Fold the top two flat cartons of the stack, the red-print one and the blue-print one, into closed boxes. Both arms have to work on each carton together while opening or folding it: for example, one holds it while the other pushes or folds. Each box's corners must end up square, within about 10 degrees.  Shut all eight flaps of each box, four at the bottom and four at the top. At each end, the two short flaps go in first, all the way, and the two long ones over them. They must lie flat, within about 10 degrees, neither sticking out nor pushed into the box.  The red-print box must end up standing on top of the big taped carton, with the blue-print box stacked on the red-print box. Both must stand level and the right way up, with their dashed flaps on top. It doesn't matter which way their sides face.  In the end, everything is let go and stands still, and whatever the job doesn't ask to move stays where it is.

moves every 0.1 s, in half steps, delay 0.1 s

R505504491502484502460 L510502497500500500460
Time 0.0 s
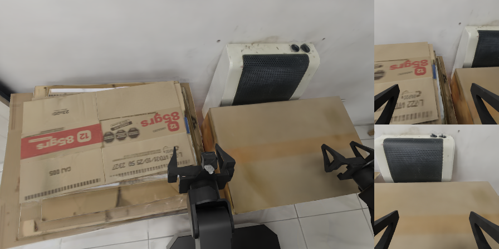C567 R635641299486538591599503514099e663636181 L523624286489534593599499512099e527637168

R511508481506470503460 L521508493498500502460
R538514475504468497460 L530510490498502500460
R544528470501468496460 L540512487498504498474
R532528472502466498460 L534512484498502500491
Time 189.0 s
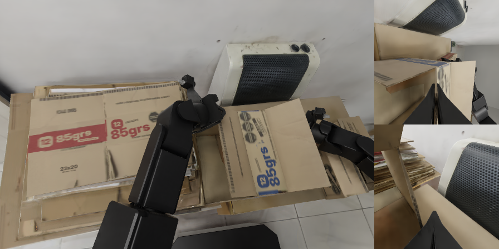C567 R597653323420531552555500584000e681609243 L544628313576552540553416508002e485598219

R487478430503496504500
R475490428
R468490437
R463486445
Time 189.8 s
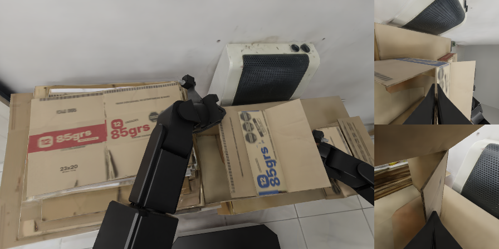C567 R590652306421530553555499583000e684616232 L544628313576552539553416508002e485598220

R459494472
R469496478
R470496482
R468494484
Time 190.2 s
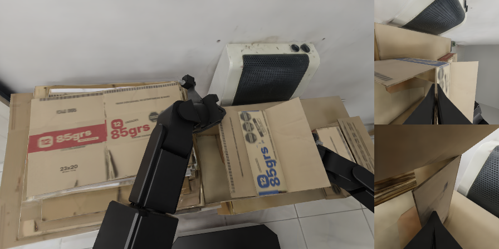C567 R586651304420530553555500583000e682617231 L544628313576552539553416508002e485598220

R466494483
R468494484
R474494486
R480494487e487512490
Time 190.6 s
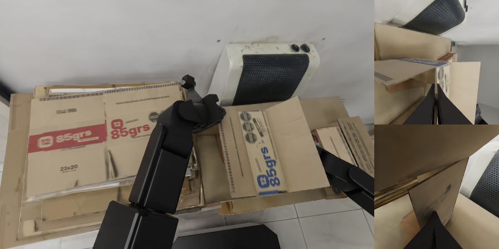C567 R583651303420530553555500584000e680618231 L544628313576552539553416508002e485598220

R483494488e491510491
R485494490
R489492492
R489492492
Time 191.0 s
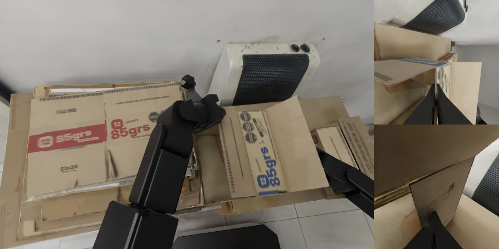C567 R582652302420530552554499584000e679619231 L544629313576552539553416508002e485598220

R491492493
R493494495
hold
hold
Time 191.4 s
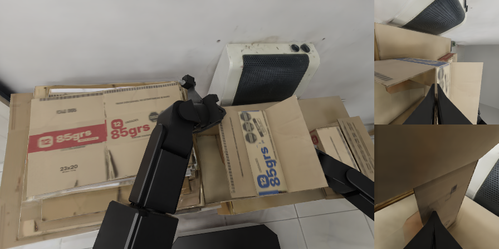C567 R580651301419529552554500584000e679620230 L544629313576552539553416508002e485598220

R526500487500498500500
R554500475500494500500
R566506475500494498500
R591512484501498494500
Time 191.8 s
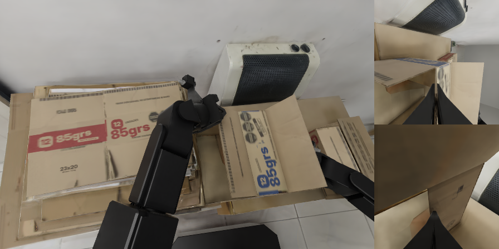C567 R582650297417527548550501586000e682619228 L544629313576552539553416508002e485598220

R587506482501496496500
R571502479501496496500
R577506480501496494500
R578500474500494498500
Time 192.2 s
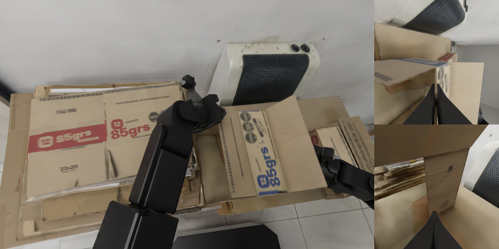C567 R594651292415528545547501588000e693615224 L544629313576552539553416508002e485598220

R575504480501496496500
R581508481501496494500
R578502476501494496500
R575504480501496494500
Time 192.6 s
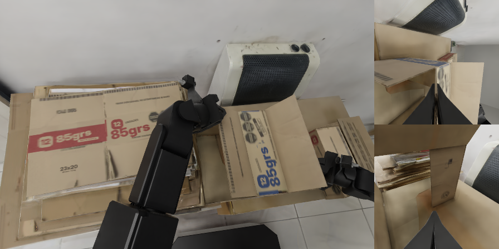C567 R605651287413527541542501591000e701610220 L544629313576552539553416508002e485598220

R555506463499500494500
R530502441
R514500441e522496457
R518502442e524492455
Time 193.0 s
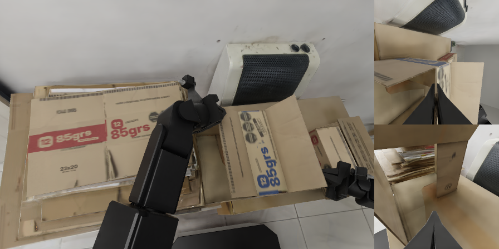C567 R612651278412528539541502591000e708606214 L544628313576552539553416508002e485598220

R523496449
R519498450
R520502444
R522498444
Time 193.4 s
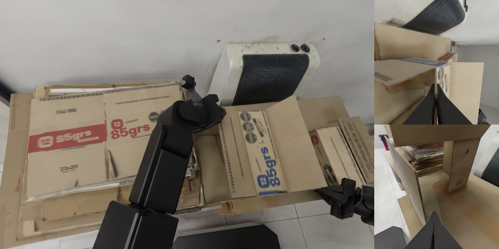C567 R612651268412528540542502591000e711606206 L544628313576552539553416508002e485598220

R519500446
R493506465
R465500491
R441494490
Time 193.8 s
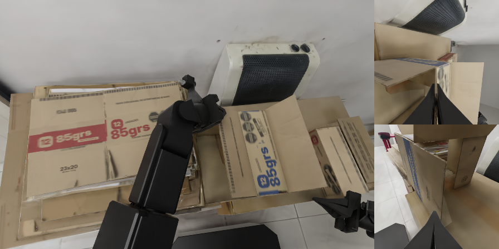C567 R613652260413530540542501591000e712606201 L544628313576552539553416508002e485598220

R425492484
R451490522
R480492562
R503496585
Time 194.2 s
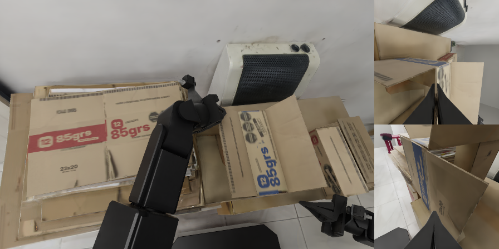C567 R602651258412528538541502591000e706612202 L544628313576552539553416508002e485598220

R491504582503504496500
R470508571e456524541
R461502567
R460498557
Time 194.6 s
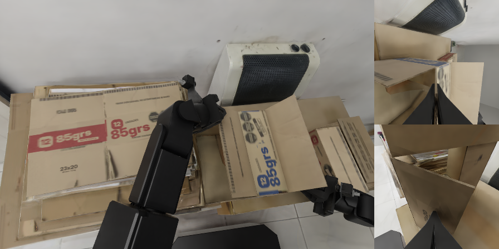C567 R598651271413529539541501591000e701614210 L544628313576552539553416508002e485598220

R468502544
R466504530
R469502524
R475502521
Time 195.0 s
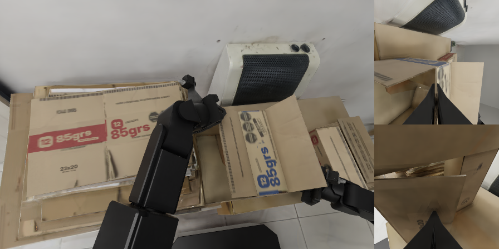C567 R590650277413528540542501591000e694618215 L544628313576552539553416508002e485598220

R489504519
R490504513
R488506511
R485504508
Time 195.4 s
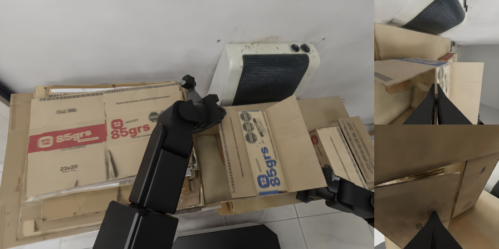C567 R587650278413528540542502591000e691620216 L544628313576552539553416508002e485598220

R485502510
R487502510
R486502512
R490502511
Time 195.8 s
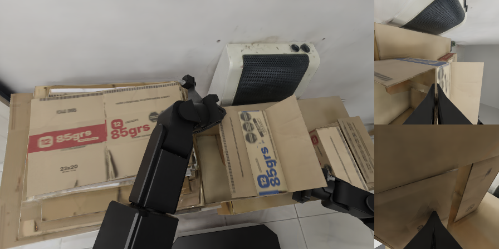C567 R584651278413528540542502591000e689621217 L544628313576552539553416508002e485598220

R497502510
R503504510
R503504510
R503504510
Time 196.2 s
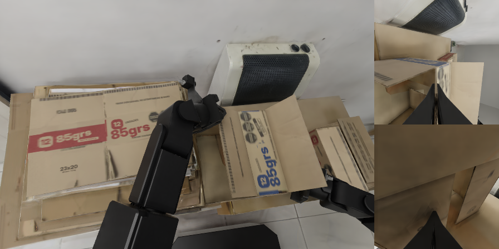C567 R583650278413527540542502591000e688621217 L544628313576552539553416508002e485598220

R503504510
R503502508
R503502504
hold
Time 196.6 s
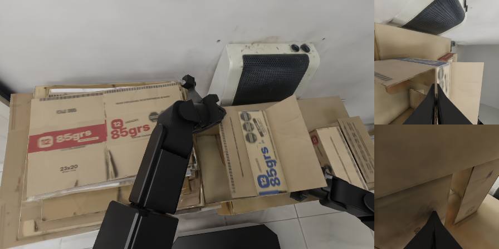C567 R583651279413528540542501591000e688621218 L544628313576552539553416508002e485598220

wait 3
R531478508500500498500
R558456516499500496500
R584436523
R590428534505502495500
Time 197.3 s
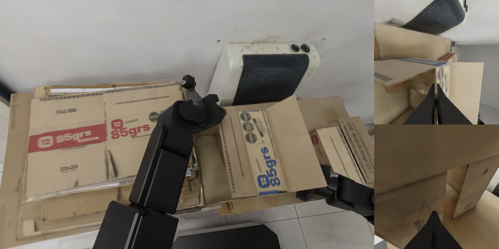C567 R589648280413531539541502591000e692618218 L544628313576552539553416508002e485598220

R581430527
R574428520502500498500
R556422522499500492500
R533414525499500490500
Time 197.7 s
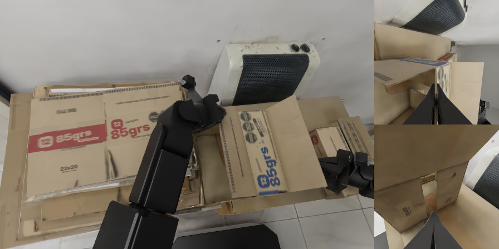C567 R604638285415536539542502591000e704608219 L544628313576552539553416508002e485598220

R511398526503498494500
R511400522501498492500
R519406521499498490500
R521406523499500490500e513468526
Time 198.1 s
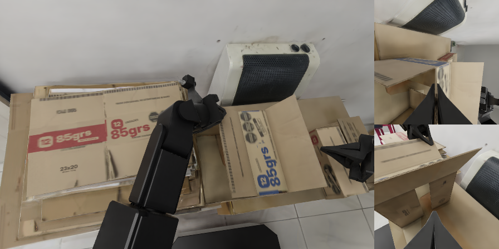C567 R607622289418544537542502591000e707602224 L544628313576552539553416508002e485598220

R492422517500500488500e489486535
R461438507498498488500
R434442497495494489500
R421444489493492491500
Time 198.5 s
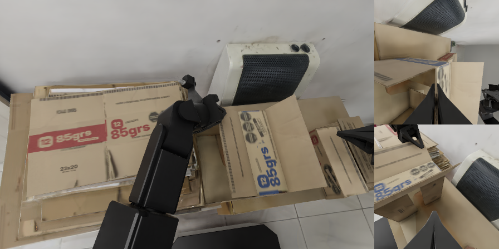C567 R608611295426556538545499589000e705597232 L544628313576552539553416508002e485598220

R419464485493494491500
R418482483495494489500
R413498474494494487500
R412498476491494489500
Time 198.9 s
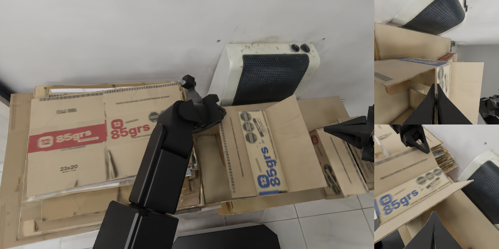C567 R595607294433566534544499590000e694599243 L544628313576552539553416508002e485598220

R454520484495494493500
R495548493499496496500
R530570502495502491500
R548574500493502495500
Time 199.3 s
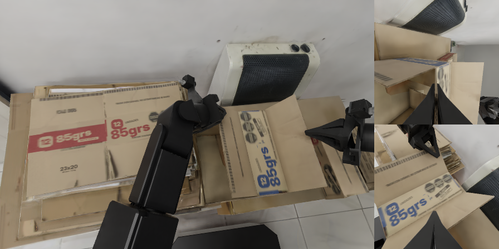C567 R586609293434569531541499591000e686600248 L544628313576552539553416508002e485598220

R554560501
R564558505496504499500
R562558504498504502500e545508454
R548562502499504506500e533516452
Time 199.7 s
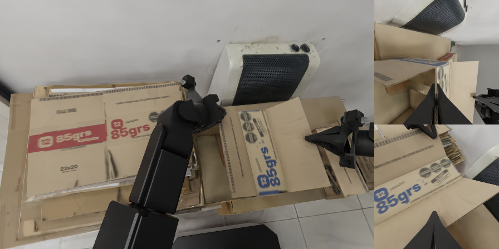C567 R594619293434569530540499592000e693601242 L544628313576552539553416508002e485598220

R538570501501504510500
R533574498501504510500
R536576501501506508500
R518578498501504510500
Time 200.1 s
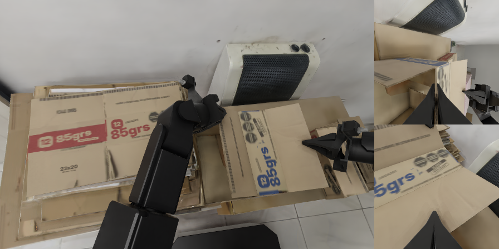C567 R597629294428561533540499591000e697604235 L544628313576552539553416508002e485598220

R503584494502502512500
R487588490502502514500
R484566486497502510500
R463554477494500511500
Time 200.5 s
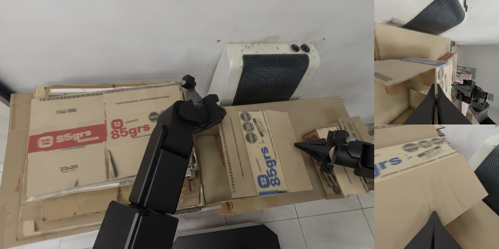C567 R599642296424553538543497590000e696608231 L544628313576552539553416508002e485598220

R456538484502498516500
R454544482500498514500
R463546477497500510500
R476534481497500508500
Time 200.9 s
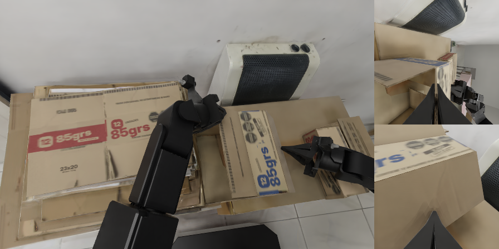C567 R592647295419545539542497591000e691612230 L544628313576552539553416508002e485598220

R478524483497500506500
R476518485
R472514482
R472514480497498506500
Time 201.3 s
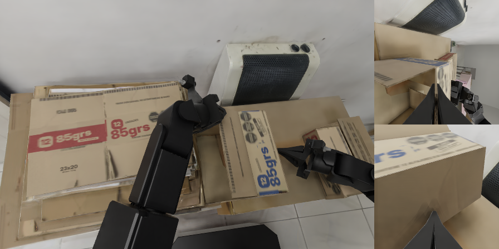C567 R589650294419543539543498590000e688615230 L544628313576552539553416508002e485598220

R476514483
R478516483
R476516481497498504500
R480512481
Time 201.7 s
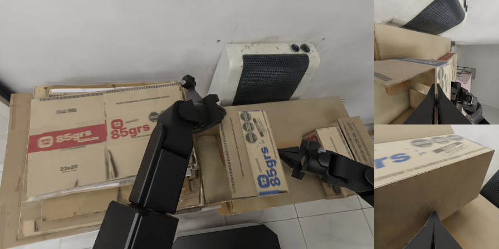C567 R585651294418541539542498591000e686616230 L544628313576552539553416508002e485598220

R488512482
R492510485e492514485
R492510485e492514485
R492510487496502503500
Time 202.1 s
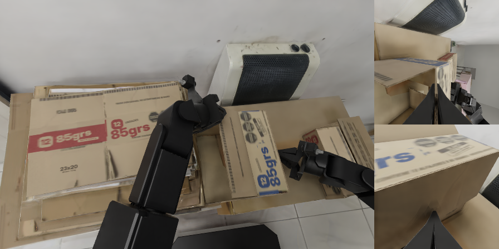C567 R584651293417540539542497591000e685617230 L544628313576552539553416508002e485598220

R495508489
R497504492
R499500496
R496498499
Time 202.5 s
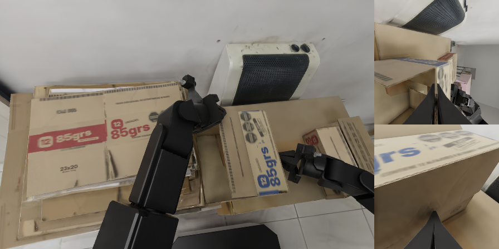C567 R584653292417540539542499591000e684618228 L544628313576552539553416508002e485598220

R496498497
hold
hold
hold
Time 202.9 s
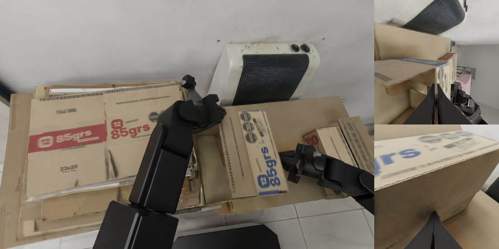C567 R583653292417540539542500591000e684618228 L544628313576552539553416508002e485598220

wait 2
R529492492498500498500
R558486486497502496500
R560486488
R575492494501504492500
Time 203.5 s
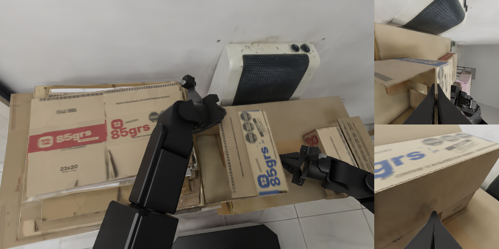C567 R587651289417541538542501591000e687617226 L544628313576552539553416508002e485598220

R572484490499502494500
R558484488
R568488491501504492500
R571484485499504494500
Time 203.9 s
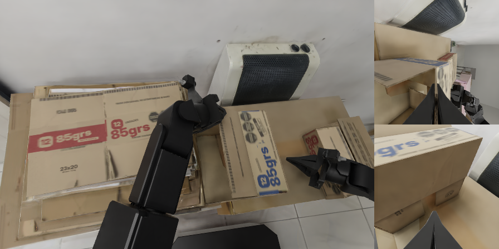C567 R598649287419544539544500590000e696613222 L544628313576552539553416508002e485598220

R560486486
R570492507498500488500 L526490503500500502499
R570486520496498485500 L552480507
R579484529498498484500 L570474507501504504499
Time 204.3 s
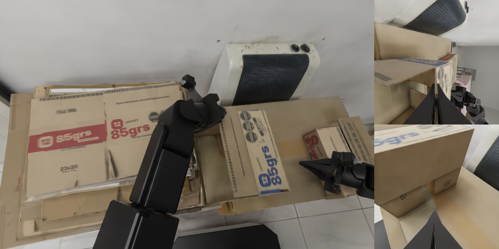C567 R607649284421549537544503590000e703609219 L545628314575553540554416511002e486598220

R587476544500500484500 L582474507503508504499
R585478544498500484500 L584480507501506506499
R585486540498502482500e531456508 L574486504501504506499
R589486540496504481500e531456506 L576490504501504506499
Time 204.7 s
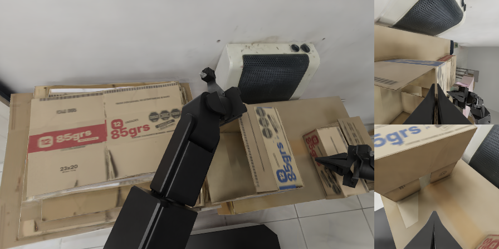C567 R620646288425558533541502591000e710601221 L557624316573556540557419510002e491598226

R587482540496502483500 L578494506499504508499
R585482540498502482500 L576496506499504510499
R564486535500504488500 L578502504498504514499
R534492519501502494500 L576502508498502518499
